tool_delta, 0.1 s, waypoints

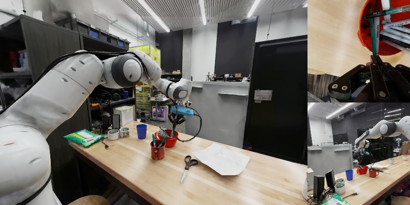R 145 340 829, -18 97 14, -97 -20 12, 6. Camera 447, 0 19 98, 100 1 0

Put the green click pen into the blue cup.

R476500466501491497494
